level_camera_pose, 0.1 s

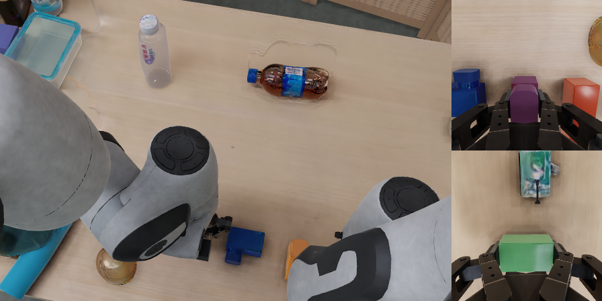R 208 873 192, -1 100 -2, -19 -2 -98, 60. L -56 864 256, -1 100 -1, -98 -1 19, 29. Camera 897, 0 90 43, 100 0 0
R552718298499600498481498402060 L486716314499600499402499519029

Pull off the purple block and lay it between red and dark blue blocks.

R552718298500600499481498402020 L486716314499600499402499519000
